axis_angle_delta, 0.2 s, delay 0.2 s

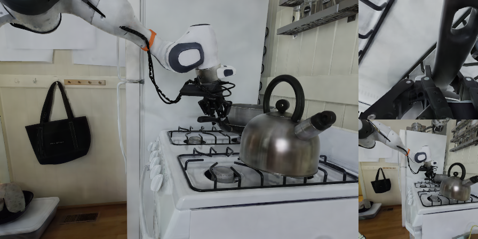R 628 -460 114, 34 -13 -93, 32 95 -2, 30. Camera -108 -661 251, 88 44 -17, 45 -89 4

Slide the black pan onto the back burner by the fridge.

position: 2.2 -2.8 0.0; rotation: 0.13 -0.13 0.98 6.1; gripper: 0.0
